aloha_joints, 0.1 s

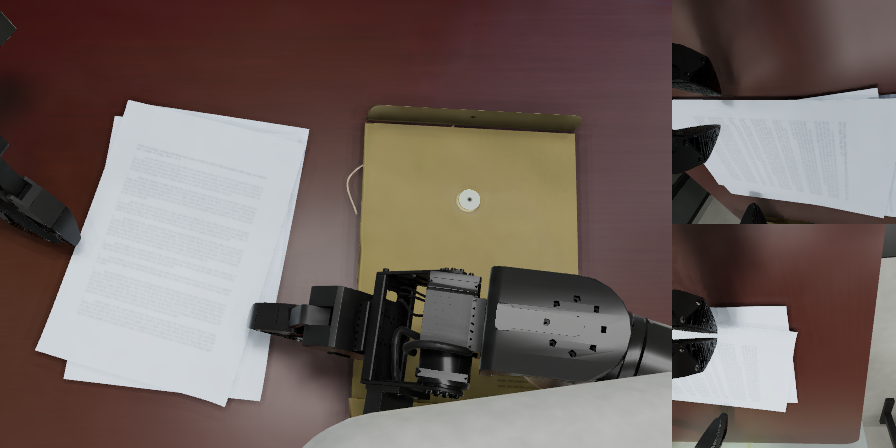R joints -36 -28 82 -103 56 -12 38, 244 157 36, 3 69 -72, 3 72 69, 3. L joints -54 54 -73 -61 37 73 -76, 310 375 35, -35 -55 -76, -12 -77 62, 28. Camera 145 63 875, 24 3 -97, 12 -99 0
[-0.951, 0.950, -1.280, -1.064, 0.642, 1.281, -1.332, 0.31, -0.635, -0.489, 1.435, -1.804, 0.986, -0.208, 0.665, 0.04]

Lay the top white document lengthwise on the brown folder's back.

[-0.951, 0.950, -1.280, -1.063, 0.642, 1.280, -1.332, 0.32, -0.644, -0.489, 1.428, -1.765, 0.979, -0.229, 0.631, 0.00]
